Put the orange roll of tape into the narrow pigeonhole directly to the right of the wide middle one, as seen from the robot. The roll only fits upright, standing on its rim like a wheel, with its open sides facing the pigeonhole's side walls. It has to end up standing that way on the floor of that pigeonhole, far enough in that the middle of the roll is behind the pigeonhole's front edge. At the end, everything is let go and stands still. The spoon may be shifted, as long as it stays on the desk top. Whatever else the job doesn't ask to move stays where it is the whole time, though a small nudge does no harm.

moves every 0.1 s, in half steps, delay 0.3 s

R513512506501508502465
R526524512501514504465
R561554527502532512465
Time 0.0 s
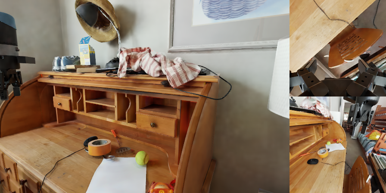C510 R369532399497600500528500404085

R591584539502550518490
R619612550502564523480
R638630558503576526493
R649642563502582529500
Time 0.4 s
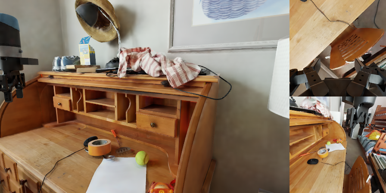C510 R372534401495600501522502402064

R654646565503584531500
R659648568505586530500
R659648568505586530500
R661648569505586530500
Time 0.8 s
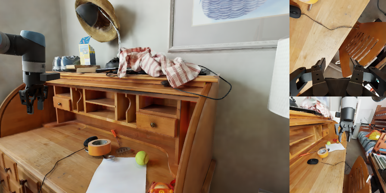C510 R388549408486599505493504400050

R661648569505588530500
R659644568504586528500
R656642564504584528500
R629620555503570525500
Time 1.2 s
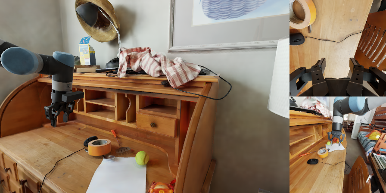C510 R405564416478597512462503408050

R605598543501556521500
R568566528501538515500
R542542516501522508500
R522524507499512504500
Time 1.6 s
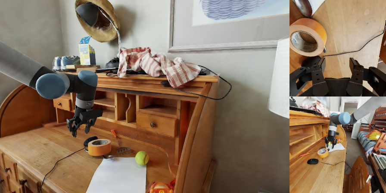C510 R424580424473593523432498427050

R510514503501506502500
R504508501
R502506499
R499504498
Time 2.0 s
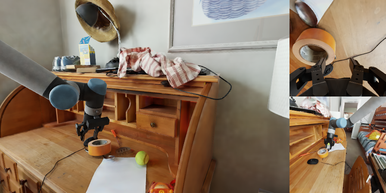C510 R432588427472592528422494438050

hold
hold
hold
hold
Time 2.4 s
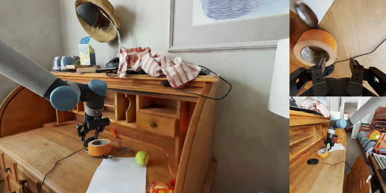C510 R433589427472592528421494439050

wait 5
R505512509
R509526518498500501500
R508550529
R507568538
R499578539
R492582537
R489572529
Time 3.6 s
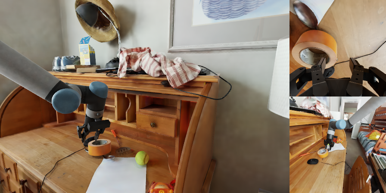C510 R433592429471592528421494439050

R487560524
R489542517
R491528512
R495516508
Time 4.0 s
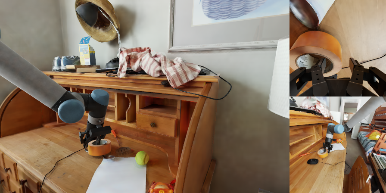C510 R433601433471592527421493439050

R496510506
R497506503
R497504503
R497504503
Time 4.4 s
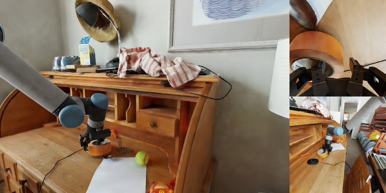C510 R432604434471592527421494439050

hold
hold
hold
hold
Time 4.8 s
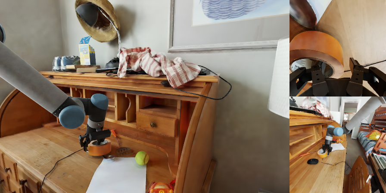C510 R431605434471592527421494439050

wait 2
R502500499497500499460
R500500500497500499460
R500500500498500501460
R500502500500500500460
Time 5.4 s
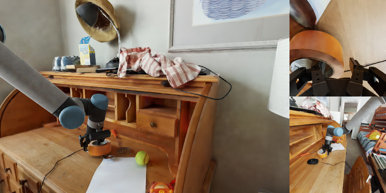C510 R431605434471592527421494439050

R502500499500500500464
R503500501500500500476
R503500501500500500476
R503500501500500500476
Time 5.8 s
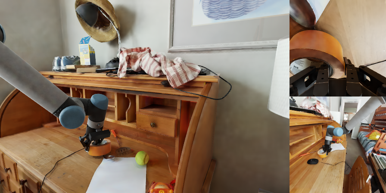C510 R431605434471592527421493439024

R501488497498498494490
R498474494495498491490
R495448485485494482490
R489422476477492472490
R487424464466488459490
R485432454458486449490
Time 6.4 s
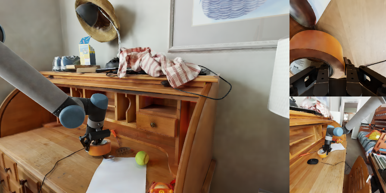C510 R431605434472593525421493439024

R485450446450482439490
R485464442446482433490
R486472437442480430490
R487476436441480426490
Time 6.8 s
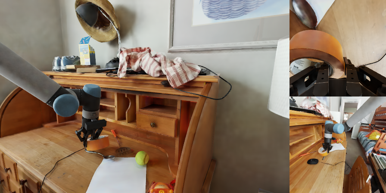C510 R430597430485598512424496436024

R487476435441478426490
R485476435441478426490
R485476435441478426490
R485474435440478424490
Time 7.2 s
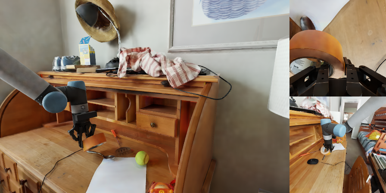C510 R428595423513598488429501429024

R484492438440480424490
R482506440439480426490
R483526449446482433490
R484542457451484441490
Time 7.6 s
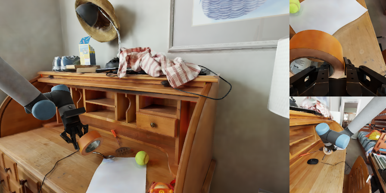C510 R426593415544584467437503423024

R486542469466488459490
R490538478478492474490
R491526486488496485490
R495516491495498493490
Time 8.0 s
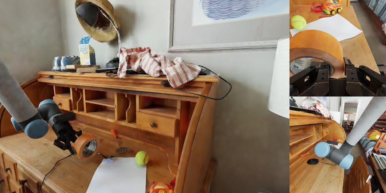C510 R425596409568558455444501417024

R496508495
R497504497
hold
hold
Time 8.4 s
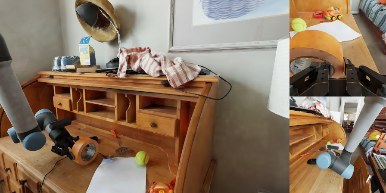C510 R424600407573549453446500416024

hold
hold
hold
R500498500500500500540
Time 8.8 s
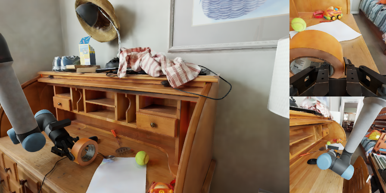C510 R424600407573549453446500416024

R500498500500500500540
R485486512500500500540
R468476522500500500540
R456462531499492503540
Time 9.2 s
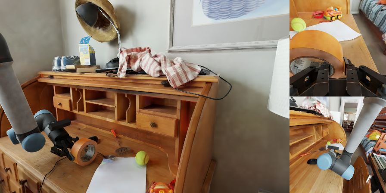C510 R424600407573549453446500416024

R447452534498484505529
R455442529497462514516
R465438521495442521512
R479438512495424527500
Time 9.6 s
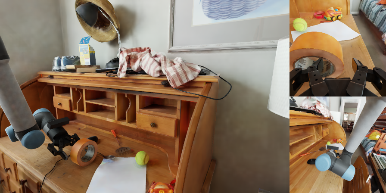C510 R421598409574549454447500415062

R488438507494412530500
R501442502494406530500
R508446497494404530500
R515454495494402530500
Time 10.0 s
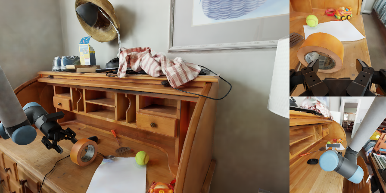C510 R416592412577555468465494406076

R522462490494402530500
R525470487494402530500
R529474485494402530500
R530476483495402532500
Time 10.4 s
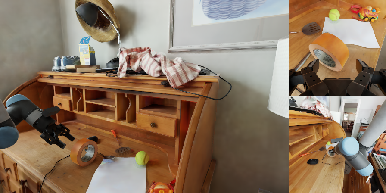C510 R416586411575566497505489401076

R530478483495402532500
R529480481496406531500
R528480479496408531500
R525480482499424526500
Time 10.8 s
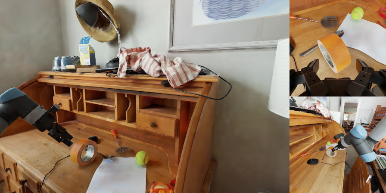C510 R420584410561576523546490412076

R522482485499438522500
R517484489500460513500
R512486493503476508500
R509490495501488504500
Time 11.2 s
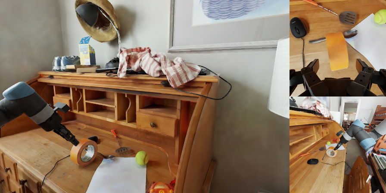C510 R423583408540583538574495433076

R508492497
R506492498
R506494500
R504494501
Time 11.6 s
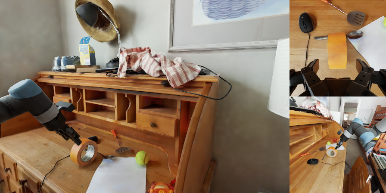C510 R424581406528585544585500447076

R504496501
hold
hold
hold
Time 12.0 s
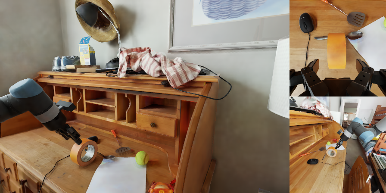C510 R424581406527585545585500447076

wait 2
R500514506
R503526514500498500500
R509546524
R512562534
R514560533
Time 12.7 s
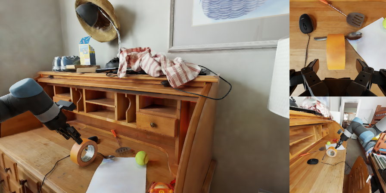C510 R425581406528585545585500447076

R513556529
R508540521
R505526513
R501516508
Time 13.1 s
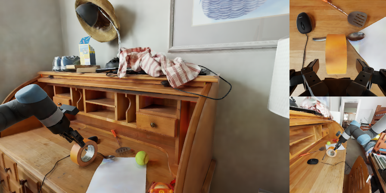C510 R427586409528585545585500447076

R499510504
R499506503
R499506503
R499504503
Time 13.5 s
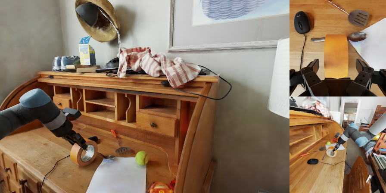C510 R428590411528585545585500447076

R499504503
hold
hold
hold
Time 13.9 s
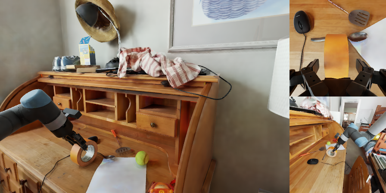C510 R428590411528585545585500448076

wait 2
R500498500500500500460
R500500500500500500460
R500500500500500500460
hold
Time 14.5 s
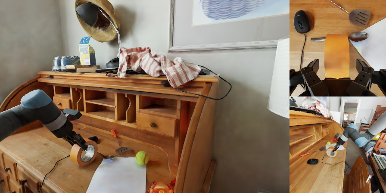C510 R427591412527585545585500448076

R500502500500500500460
R501502502500500500460
R503482501507500495460
R506464500512500491460
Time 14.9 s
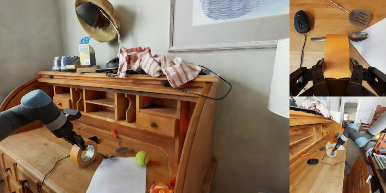C510 R427591412527585545585500448046

R520420501529500481460
R535380502544500473490
R570348511561502463490
R598326517573502454490
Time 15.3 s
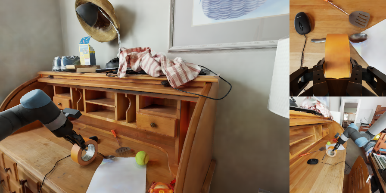C510 R428590412528584546585500448045

R618326531576502451490
R628332541576502451490
R607372548560500461490
R582408551543500472490
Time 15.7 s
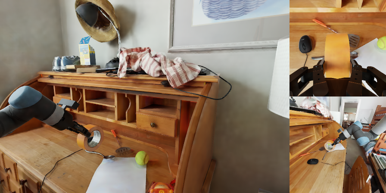C510 R435573414539566564585501447045

R552446538527498481490
R530472525516500490490
R516486515507500495490
R507494508
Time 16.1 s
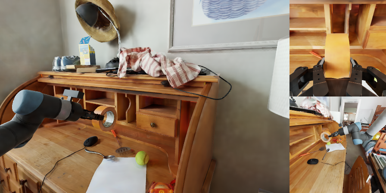C510 R449556419549540578584500446045

R502496506
R501498502
hold
hold
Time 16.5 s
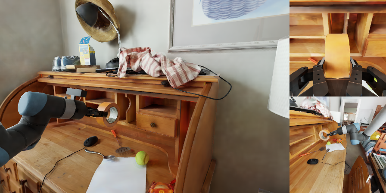C510 R452554422550535579584500446045

hold
R507500512
R516500526
R531500548
R542500568
R551502581
R556502590
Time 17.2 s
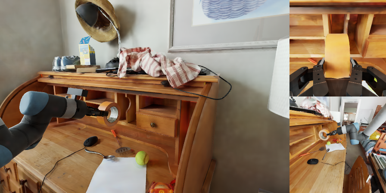C510 R453554423550535579584500446045

R560504593
R560504595
R552508585
R546512573
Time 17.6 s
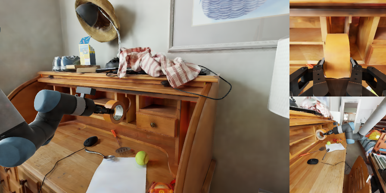C510 R458554432550534579584499447045

R534516553
R525518540
R516514526
R510510516
